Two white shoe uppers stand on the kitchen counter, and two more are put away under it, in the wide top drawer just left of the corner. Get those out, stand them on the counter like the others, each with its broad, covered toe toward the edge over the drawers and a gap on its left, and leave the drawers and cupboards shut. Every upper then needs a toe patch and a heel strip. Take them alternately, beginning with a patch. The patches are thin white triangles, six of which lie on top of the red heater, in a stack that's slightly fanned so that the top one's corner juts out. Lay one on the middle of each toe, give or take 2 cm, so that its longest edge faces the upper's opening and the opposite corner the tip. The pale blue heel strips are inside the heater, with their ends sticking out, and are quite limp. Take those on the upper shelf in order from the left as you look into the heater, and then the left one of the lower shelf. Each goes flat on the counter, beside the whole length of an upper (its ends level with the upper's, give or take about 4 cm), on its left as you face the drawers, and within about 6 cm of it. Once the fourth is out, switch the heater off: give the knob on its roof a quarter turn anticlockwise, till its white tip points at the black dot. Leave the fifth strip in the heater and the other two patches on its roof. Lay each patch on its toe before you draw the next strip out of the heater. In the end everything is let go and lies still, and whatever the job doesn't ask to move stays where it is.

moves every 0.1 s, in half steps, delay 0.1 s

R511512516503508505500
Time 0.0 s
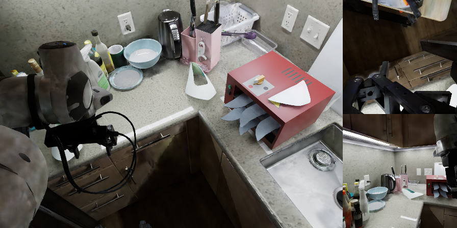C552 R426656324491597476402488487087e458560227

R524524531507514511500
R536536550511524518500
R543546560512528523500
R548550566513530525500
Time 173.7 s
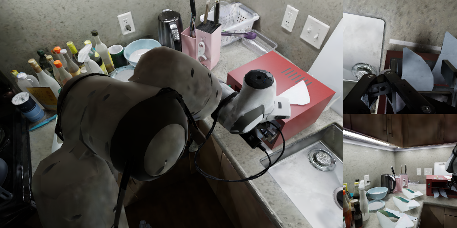C552 R562696365521597514442501582065e473570295

R508506507
R504496506
R503492503500500500460
R501496503500500500460
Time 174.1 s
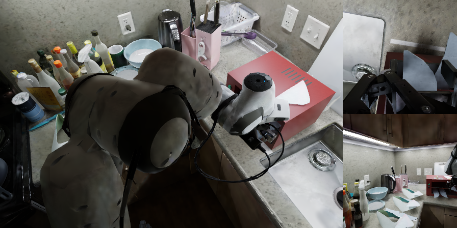C552 R564700366522597513442502582063e474572299

R498498499500500500460
R497500497499500502460
R497500497499500502460
R497500497499500502460
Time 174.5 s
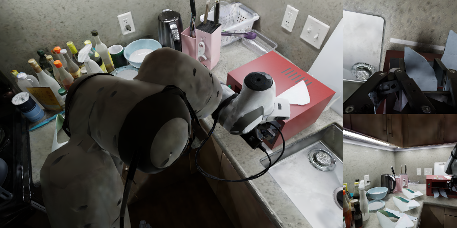C552 R564699366522597514442502582044e474572299

R497500497499500502460
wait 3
R496500499
R477492486
R459484476
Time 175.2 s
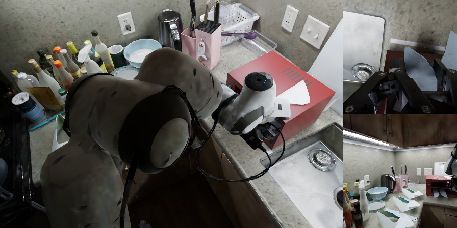C552 R564699366522597513442502582044e474572298

R438468463
R421454451
R430454458
R424434456
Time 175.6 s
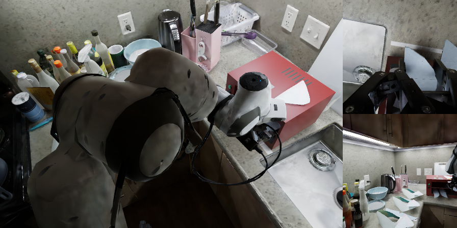C552 R558696363522597512441503581044e472568293

R423414454
R426388455
R426370461505502504490
R440360470506502506490
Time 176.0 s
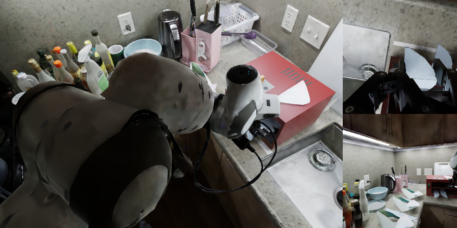C552 R551684358524596511441506581044e469561278

R453354476506502506490
R467354485507502504490
R478354495
R487356500
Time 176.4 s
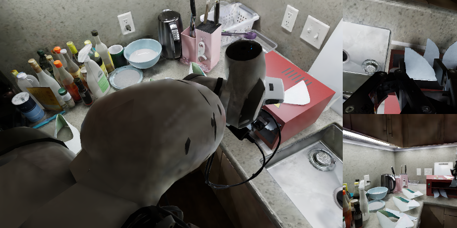C552 R546663354521597513441502581044e471557255

R495360503
R499404502
R501448503497504497490
R502484501495504496490
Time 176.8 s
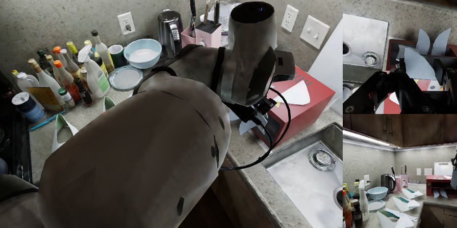C552 R545643354520597516441499581044e470558245

R502502501495504496490
R503506503496504494490
R504504506497504495490
R503504505497504495490
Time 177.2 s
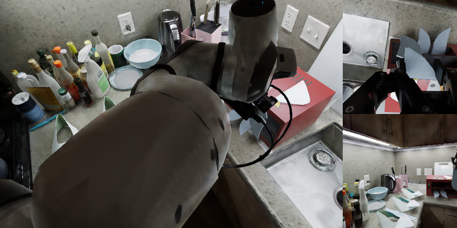C552 R545642354520597515441500581044e470558244

R501504504
R501502504
R501502504
R501500504
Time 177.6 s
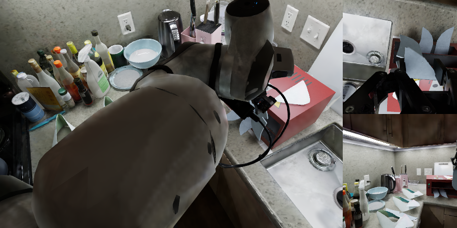C552 R545643354522597513443502582044e470558245

R501498504
R501498503
hold
hold
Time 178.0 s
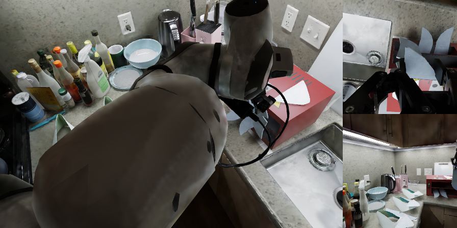C552 R545643354522597513443502582044e470558245

hold
hold
hold
hold
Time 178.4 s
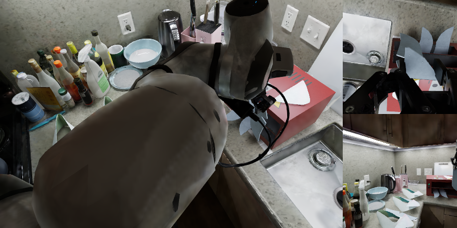C552 R545643354522597513443502582044e470558245

hold
hold
hold
hold
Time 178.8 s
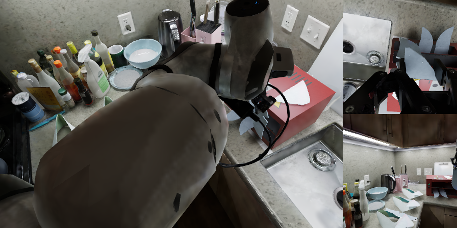C552 R545643354522597513443502582044e470558245

hold
hold
hold
hold
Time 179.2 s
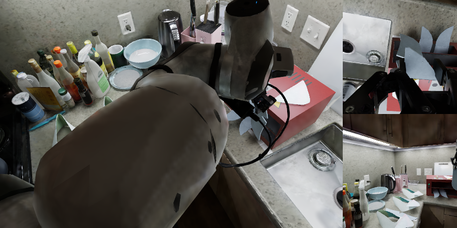C552 R545642355522597513443502582044e470558245

hold
hold
hold
hold
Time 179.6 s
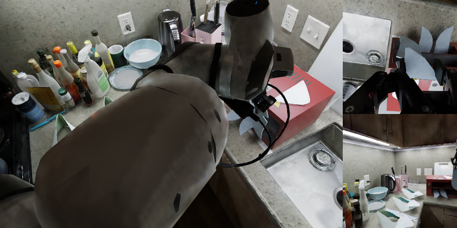C552 R545642355522597513443502582044e470558245

hold
hold
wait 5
R478500503500494500490
R454502506500488500490
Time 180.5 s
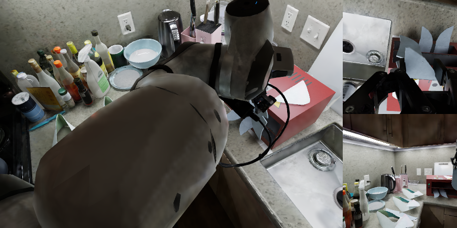C552 R545642355522597513443502582044e470558245

R427504510499480502490
R408504510499476502490
R399502507499474502490
R398502505500472500490
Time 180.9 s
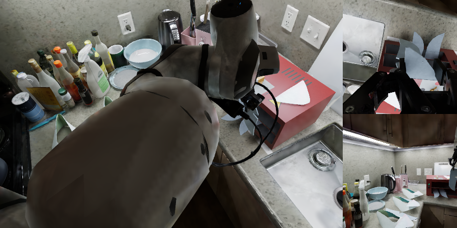C552 R536643357521597515436502577044e470558242

R396502502500472500490
R397502500499472502490
R399502501499472502490
R401502499499472502490
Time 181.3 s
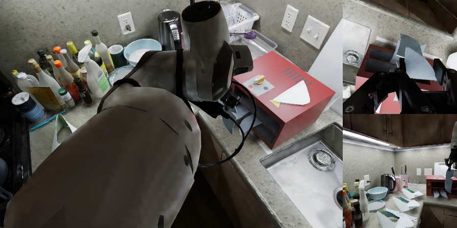C552 R522644360519597518426502568044e470559237

R401502499500472500490
R401502501498472499490
R401502501498472499490
R401504501498472499490
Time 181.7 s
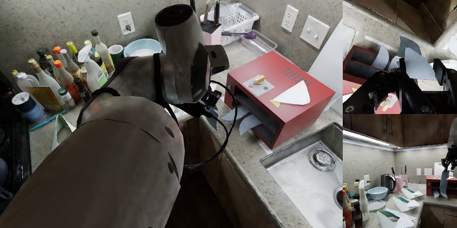C552 R507644362516597520418502557044e470560234

R403504502497472501490
R403504502497472501490
R402504504497472501490
R400504503499472504490
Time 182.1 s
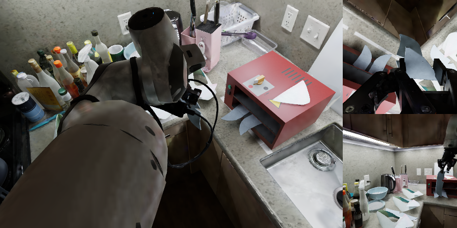C552 R493644363515596522411503545044e471560232

R398504505499472504490
R398504505499474504490
R397504506499474504490
R399506507499474504490
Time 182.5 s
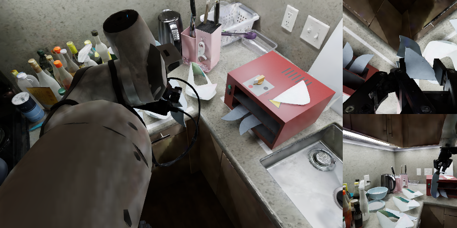C552 R479645365512596523406504533043e472560232

R399506507499472504490
R401508508499472504490
R400508510497474503490
R402508510497474503490
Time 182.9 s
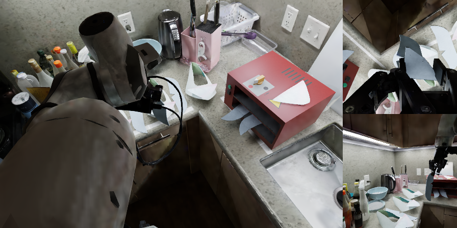C552 R464645366508596525402504519043e473560233

R401510514497474503490
R402510517497474503490
R401510518496474501490
R401508518496474501490
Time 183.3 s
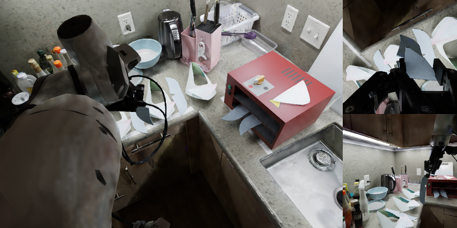C552 R450646367504596526400503506043e473559236

R400506522496474501490
R402506525496474501490
R402506525496474501490
R402508525496474501490
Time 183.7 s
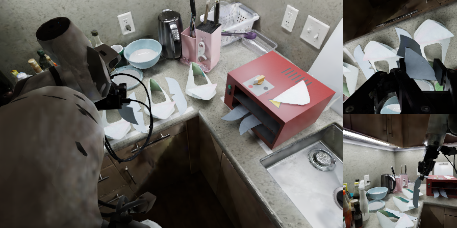C552 R436646369501597526400503492043e471558241

R400508524496474501490
R399508526496474501490
R399506526496474501490
R399506526496474501490
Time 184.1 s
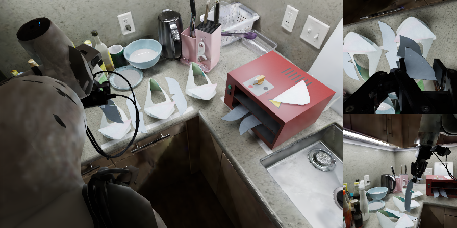C552 R422647371497597526402503479043e468557247

R399508526496474501490
R398510528496474501490
R397512532496474499490
R398514536496472499490
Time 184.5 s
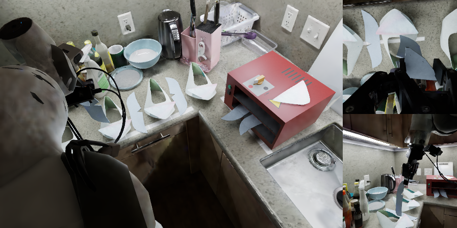C552 R408647373494597525406503466043e464556253

R400518543496472501490
R404524551496472501490
R409530561496478501490
R413534566497486501490
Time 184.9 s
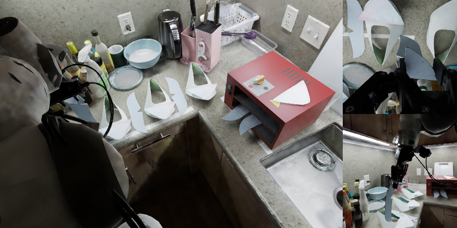C552 R394649377491597524412503453043e457557261

R421540575497492501490
R425544581
R434546588497498501490
R439548592
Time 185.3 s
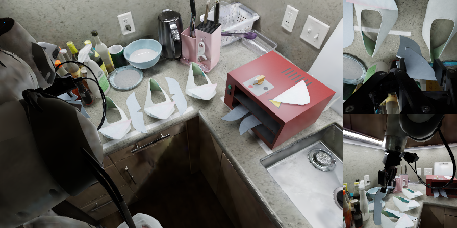C552 R386653384490597524414504449043e449558269

R442550593499500502490
R446552596
R449554597
R451554598499500504490
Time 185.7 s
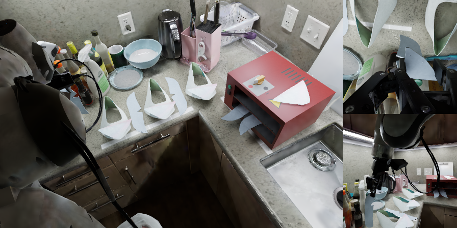C552 R378659396490596525414504449043e439563280

R467566569
R479576537495500503490
R497582497491500501490
R510578470489500501490
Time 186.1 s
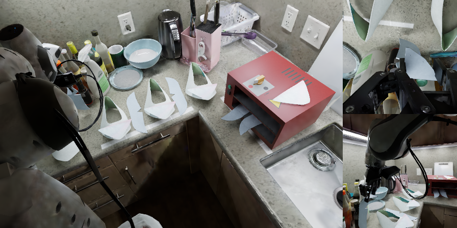C552 R374668404491596525414505449043e432568288

R518574451489500501490
R525572437489500503490
R529570430489500503490
R532568422491500503490
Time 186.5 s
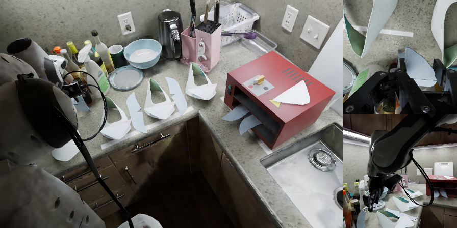C552 R377679399493597521414505449043e431569289

R532564420491500503490
R533562418491500503490
R533564418491502503490
R532564420491502501490
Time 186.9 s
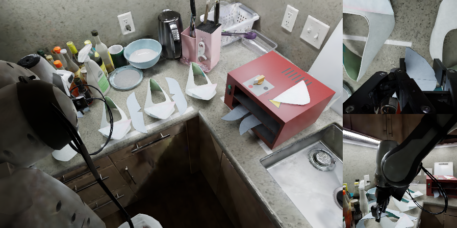C552 R381689390494598518414504448043e432568288

R532568422491502501490
R530570426491502501490
R529574430491502501490
R527576435491502501490
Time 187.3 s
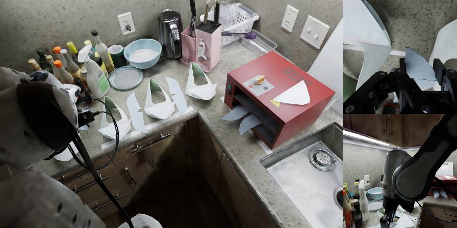C552 R386699380496599515415504448043e433567287

R517556453493504502490
R515556461493504502490
R512554468493504502490
R512556470493504502490
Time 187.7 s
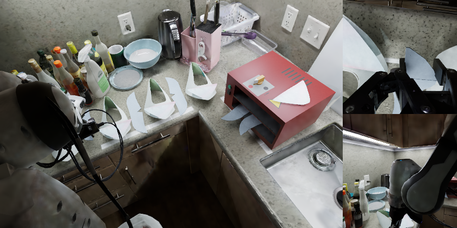C552 R388706374497599513415504447043e432568287

R509546478493504502490
R510544482493504502490
R509540486495504503490
R507538485495502503490
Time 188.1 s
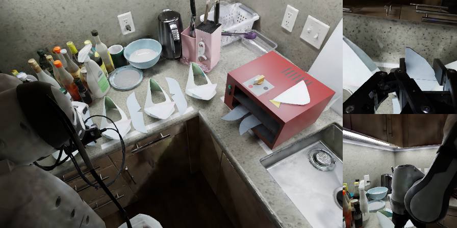C552 R390712370497599511415503448043e431569289

R507536485495502503490
R507532485495502503490
R506530487495502503490
R506530487495502503490
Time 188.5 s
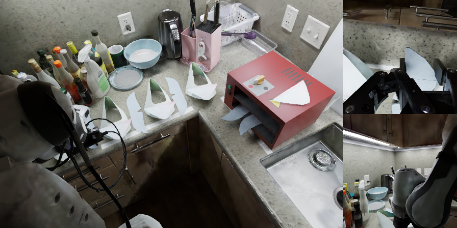C552 R391716369498599510415503448043e430570290

R506530487495502503490
R506524489495502503490
R504520493497502503490
R502516494497504503490
